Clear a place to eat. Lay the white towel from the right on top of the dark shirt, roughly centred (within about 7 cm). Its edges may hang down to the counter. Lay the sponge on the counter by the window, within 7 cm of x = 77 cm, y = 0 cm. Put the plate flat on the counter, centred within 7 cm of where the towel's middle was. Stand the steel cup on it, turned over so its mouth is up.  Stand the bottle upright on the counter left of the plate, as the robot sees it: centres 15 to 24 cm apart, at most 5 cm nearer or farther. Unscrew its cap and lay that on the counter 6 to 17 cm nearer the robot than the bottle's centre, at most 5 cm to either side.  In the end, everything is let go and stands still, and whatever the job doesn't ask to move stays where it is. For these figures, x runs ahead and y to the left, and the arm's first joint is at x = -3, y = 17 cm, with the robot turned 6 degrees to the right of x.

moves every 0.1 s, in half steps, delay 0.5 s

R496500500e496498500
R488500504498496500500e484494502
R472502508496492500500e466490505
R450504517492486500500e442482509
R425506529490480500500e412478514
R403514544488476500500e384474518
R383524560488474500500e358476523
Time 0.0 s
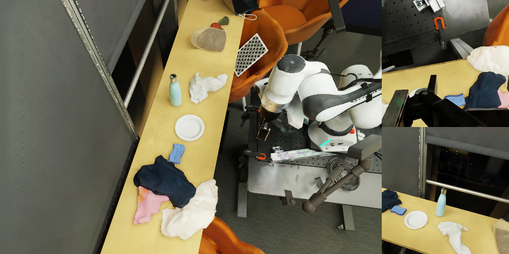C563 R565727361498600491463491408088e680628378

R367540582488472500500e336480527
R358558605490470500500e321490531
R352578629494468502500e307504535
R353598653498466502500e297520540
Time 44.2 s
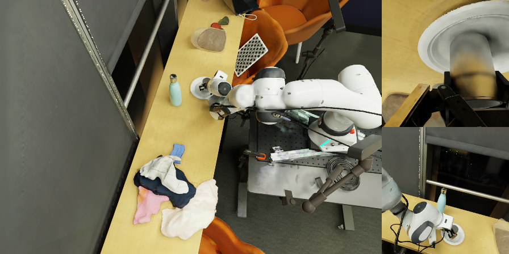C563 R521834495480575563405501468056e574713391

R484498512506496504532
R488498510506496502525
R494496508504498502516
R498496506502498500506
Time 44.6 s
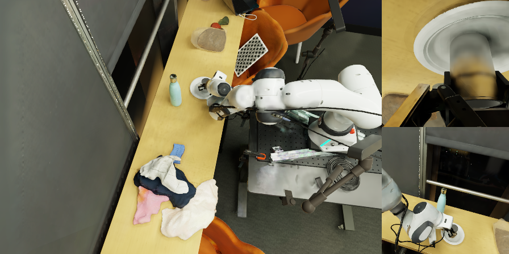C563 R519835494479574564405501467056e574714391

R500496502
R502496500
R502496498
R502498496
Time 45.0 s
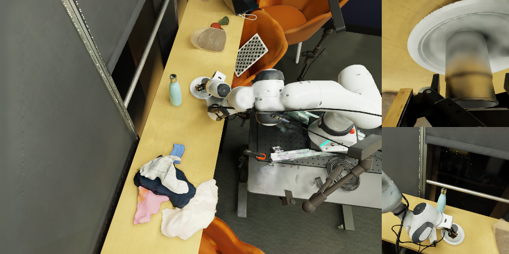C563 R517835495476572565406500466085e575716392

R500498496
R500498496
R500498496
R500498496
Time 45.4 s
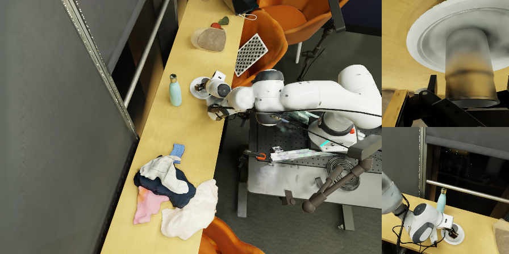C563 R517835496476571566406500465088e575717392

R500498496
R500498496
R502498496
R502500496
R504500496
R506502496
R506502498
R504502500
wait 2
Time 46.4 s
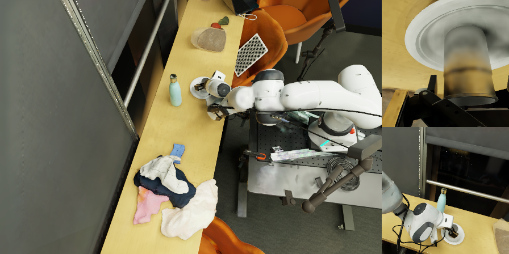C563 R516834496476571566406500465088e575717392

hold
hold
hold
hold
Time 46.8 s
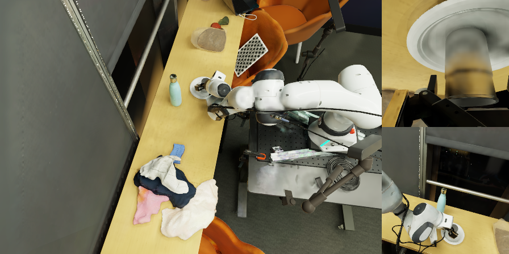C563 R517834496476572565406500465088e575716392

R504490490
R506482482
R513450456
R519422436498498500500
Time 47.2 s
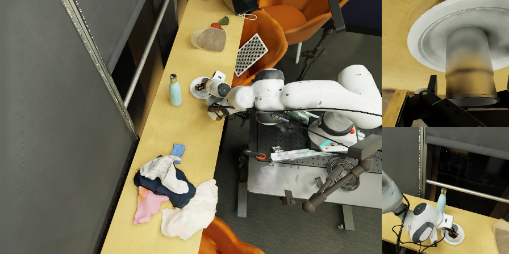C563 R517834496476572565406500465088e575716392

R507382418490492492500
R496356408480486486500e515300466
R478336414468480477500
R471332421459478471500
R463332433457474467500e553316471
R453338441457472467500e556352475
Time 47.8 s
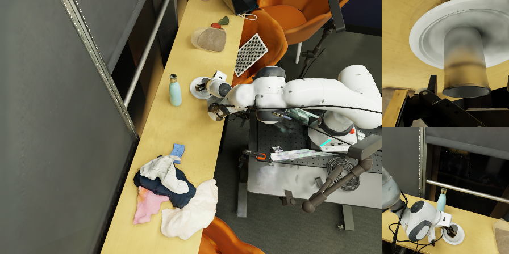C563 R518829491476573564407500464088e574708391

R435352443461468469500
R417364449465464471500
R395376460472462476500
R379386470474462478500
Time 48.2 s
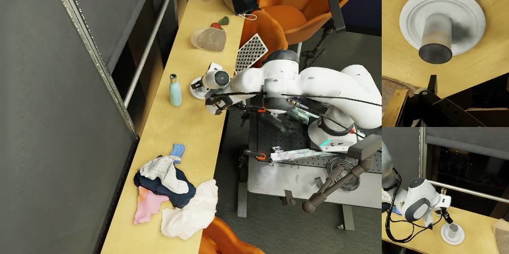C563 R510808480476583551411503454088e577683388

R374406482478466484500
R374424490482468488500
R394456498488476492500
R414486502494484494500
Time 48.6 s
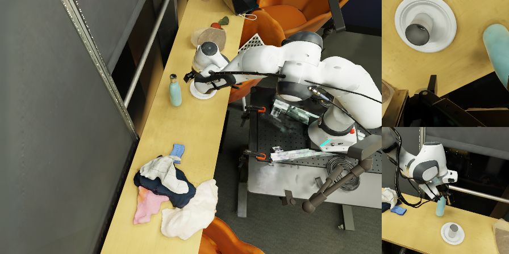C563 R500785471483595528422504438088e584664388

R440516503498492494500
R458534501502496494500
R470538499504498494500
R476534496
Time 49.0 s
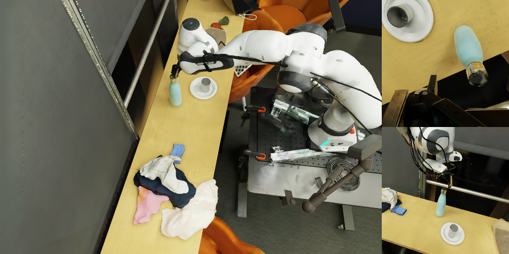C563 R485766466486598512435500424088e586662393

R480530496
R482526496
R484522498
R486516500
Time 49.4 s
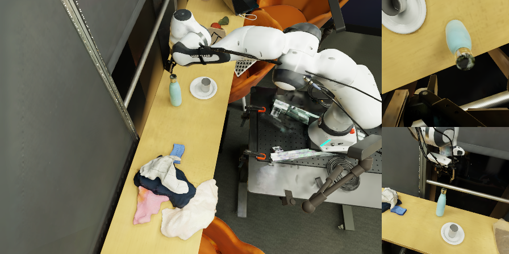C563 R478762467486599508439498421088e584667398

R490508500
R494500502
R498494502
R502492500
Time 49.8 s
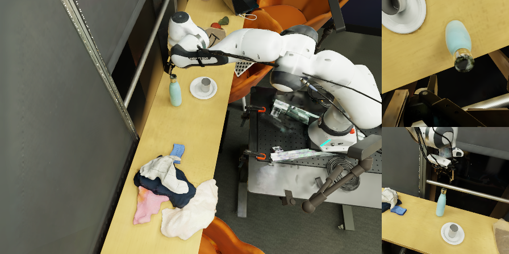C563 R477764467488599508441499420088e583669398

R504494498
R504498496
R504500494
R504500494
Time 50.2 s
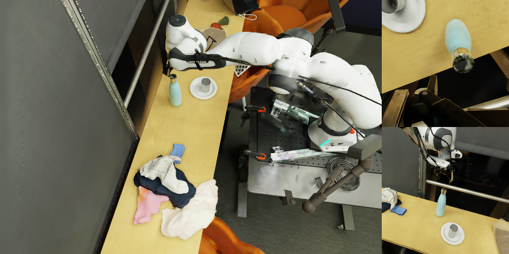C563 R475767467488599510440501420088e582672399

R504500494
R504500494
R504500496
R504500496
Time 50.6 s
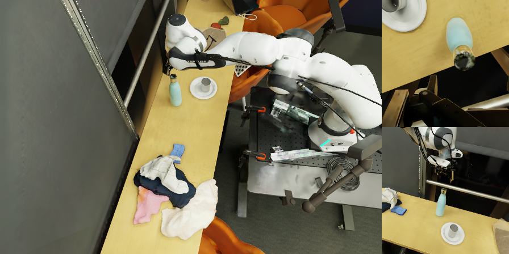C563 R475766467488599510440501420088e582673399

R504498498
R502498498
R502496498
R500496498
R500496498
hold
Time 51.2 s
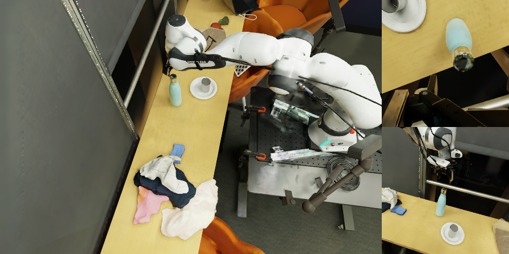C563 R475766467489599510440501420088e582673398

hold
hold
hold
hold
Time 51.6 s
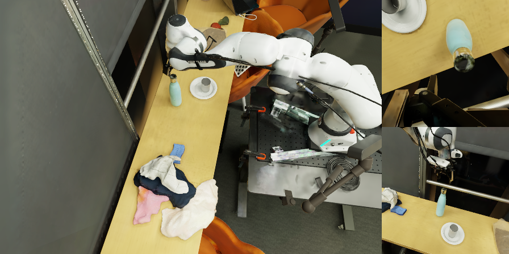C563 R476766467489599510439501420088e582672398

R498516502
R496532502
R492570506
R484604510500500500500
R478614516
R474612520
R470586525
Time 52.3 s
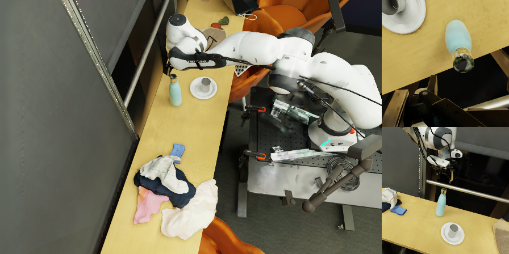C563 R476766467489599509439500421088e582672398

R468560523502498506500
R468536519502498506500
R470520517502498506500
R472512512502498506500
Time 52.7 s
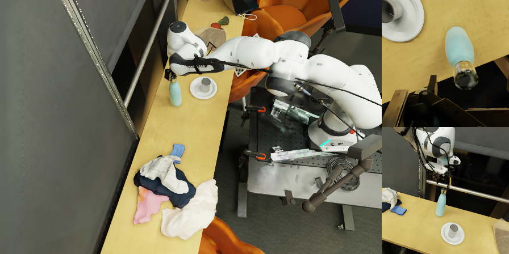C563 R478777466491599508438501421088e580676398

R474510512
R476512512
R478514512
R480514512
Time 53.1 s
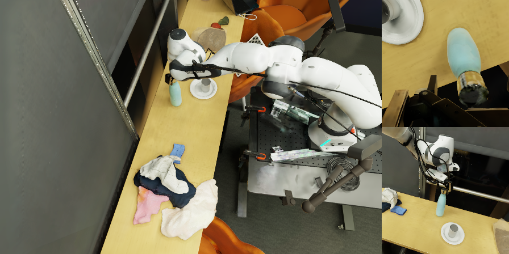C563 R477785467491599509438501421088e578682400

R484510508
R488504504
R492498500
R496494498
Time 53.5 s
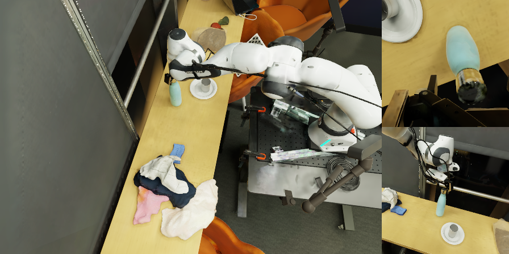C563 R476785467490599509438501421088e578683400

R500494498
R504496498
R506498498
R506500498
